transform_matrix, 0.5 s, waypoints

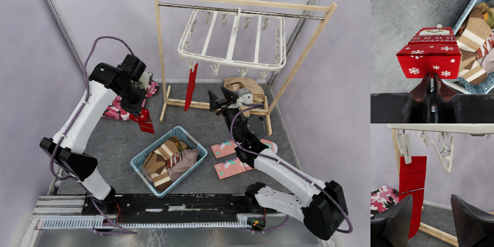R 314 -134 374, 86 33 38, 35 -94 1, 49. L 279 168 288, 38 -10 -92, -31 -95 -2, 3. Camera -193 1 891, 57 -2 -82, -1 -100 2
right matrix: -0.359 0.351 0.865 0.314 -0.127 -0.936 0.328 -0.134 0.925 0.008 0.380 0.374; gripper: 0.049
left matrix: 0.868 -0.313 0.385 0.279 -0.295 -0.950 -0.105 0.168 0.398 -0.023 -0.917 0.288; gripper: 0.003

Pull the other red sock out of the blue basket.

right matrix: -0.358 0.351 0.865 0.314 -0.127 -0.936 0.328 -0.134 0.925 0.008 0.380 0.374; gripper: 0.050
left matrix: 0.804 -0.377 0.461 0.357 -0.316 -0.926 -0.206 0.183 0.505 0.020 -0.863 0.284; gripper: 0.000
